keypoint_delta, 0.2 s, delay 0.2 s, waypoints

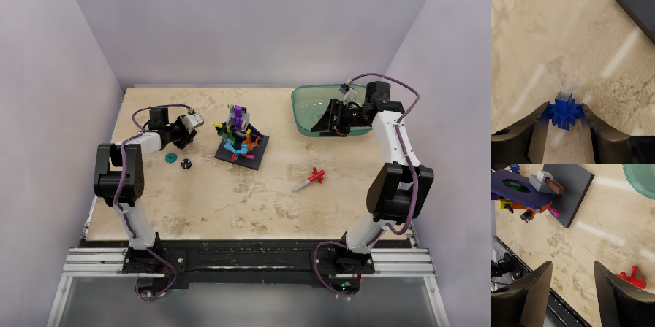R 247 748 543, -68 61 42, 72 67 19, 49. L -222 906 627, 50 64 59, 57 27 -78, 35. Camera 954, 0 87 48, 100 0 0

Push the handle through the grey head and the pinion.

R527539483505505506505521465 L500500500480491526519510472
